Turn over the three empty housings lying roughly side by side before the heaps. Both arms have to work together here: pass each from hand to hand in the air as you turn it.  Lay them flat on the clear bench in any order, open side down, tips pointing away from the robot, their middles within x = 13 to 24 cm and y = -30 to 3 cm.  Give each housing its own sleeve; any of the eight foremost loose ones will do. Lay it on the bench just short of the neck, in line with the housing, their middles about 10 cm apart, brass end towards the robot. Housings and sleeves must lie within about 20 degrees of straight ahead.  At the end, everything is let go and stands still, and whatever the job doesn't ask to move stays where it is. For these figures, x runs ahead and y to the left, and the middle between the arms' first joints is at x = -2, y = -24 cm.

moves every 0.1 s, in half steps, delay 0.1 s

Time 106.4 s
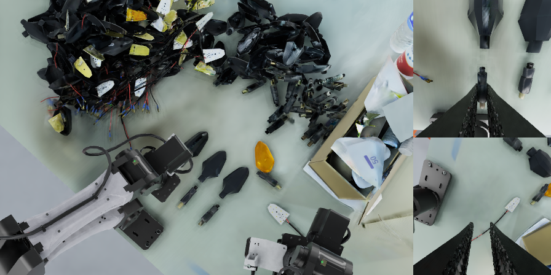C577 R542736241489599502520500598031 L476760288508599512577502436016

L513506510507504492490
L512506508507504492490
L512506508505504493490
L511502507505502493490
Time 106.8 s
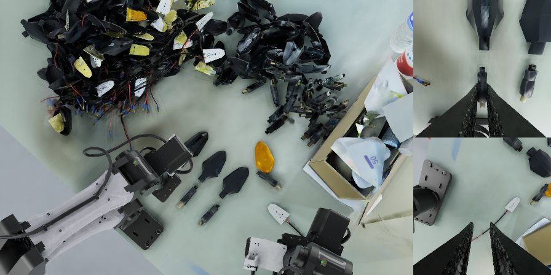C577 R542736241489599502520500598031 L476761289509599513576502436016

L511498507507502492490
L509498508506502495490
L508498507506502495490
L508500507506502495490
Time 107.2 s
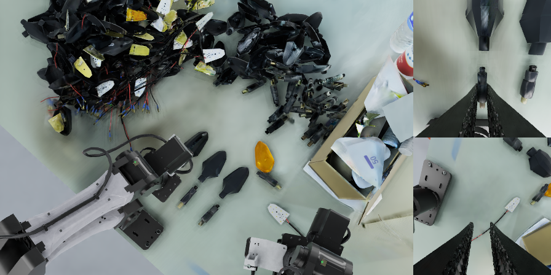C577 R542736241489599502520500598031 L476761289510599513576501436016

L508498507506502495490
L505498503
L505498503
hold
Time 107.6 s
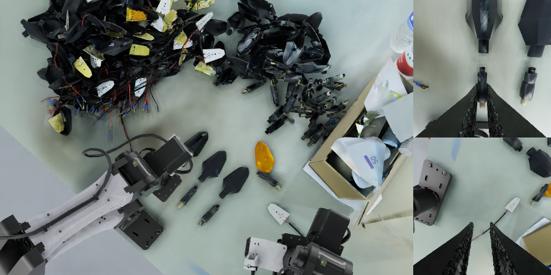C577 R542736241489599502520500598031 L477761289511598515576501435016

hold
hold
hold
L498500501500500500518
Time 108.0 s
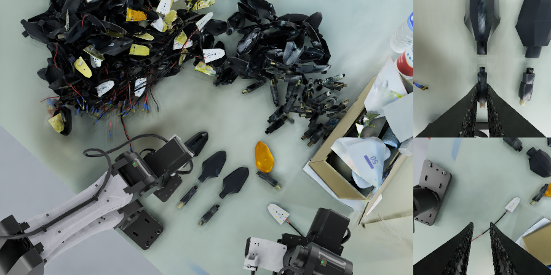C577 R542736241489599502520500598031 L477761289512598515576501435016

L498500501500500500518
L498500501498500501514
hold
hold
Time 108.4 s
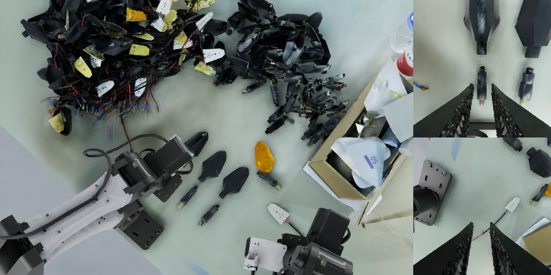C577 R542736241489599502520500598031 L478761289512598515576501435032

hold
hold
hold
L501488502
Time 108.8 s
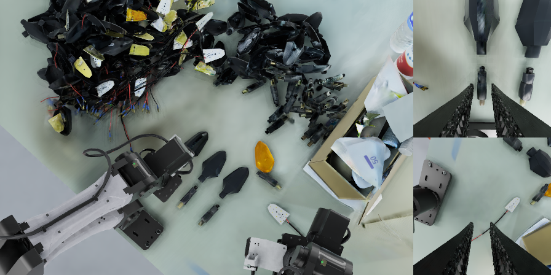C577 R542736241489599502520500598031 L477761289512598515576501435032

L500480500
L500456503
L502432506
L501410520
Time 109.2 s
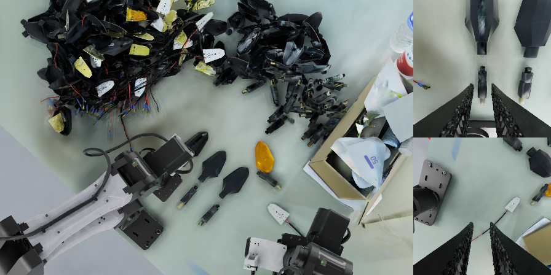C577 R542736241489599502520500598031 L478758290512598516576501435032

L497404528
L491406540
L492412545494506505500
L495432535492508506500
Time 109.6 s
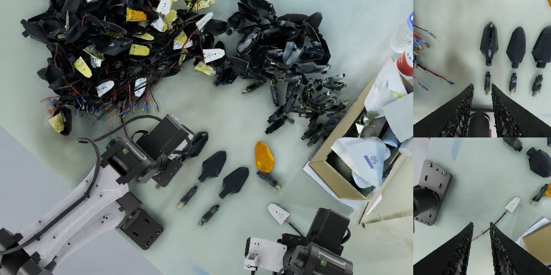C577 R542736241489599502520500598031 L478742300513597520579502438032

L499448521493510503500
L498472501491510502500
L498482494493506501500
L498490488494504499500
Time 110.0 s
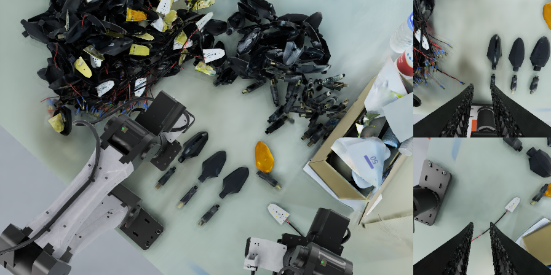C577 R542736241489599502520500598031 L478737303511598518577503436032

L502490490494504499500
L504488492
L502488493
L502490493
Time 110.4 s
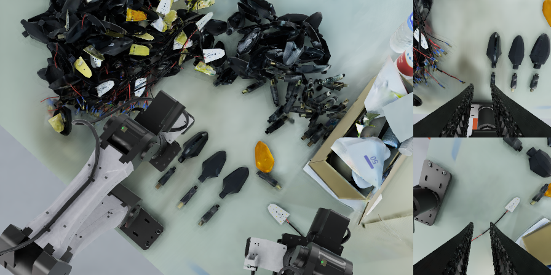C577 R542736241489599502520500598031 L478736303511598517576502435032

L501496494
hold
hold
hold
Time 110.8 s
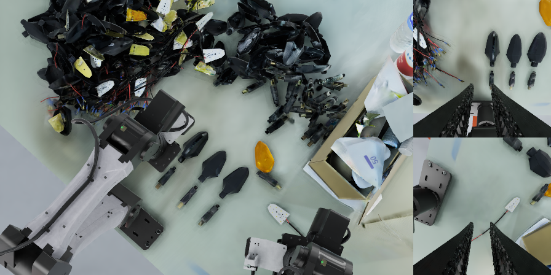C577 R542736241489599502520500598031 L478736302512598515575501434032

hold
hold
hold
hold
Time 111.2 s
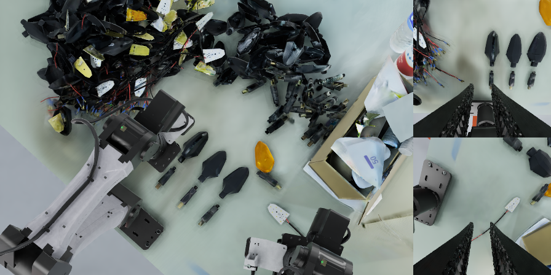C577 R542736241489599502520500598031 L478736302512598515575501434032

hold
hold
hold
hold
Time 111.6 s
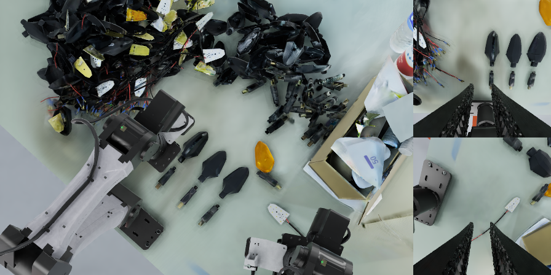C577 R542736241489599502520500598031 L478736302512598515575501434032

hold
hold
hold
hold
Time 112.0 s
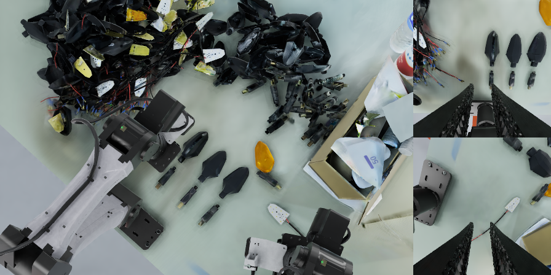C577 R542736241489599502520500598031 L478736302512598515575501434032

done
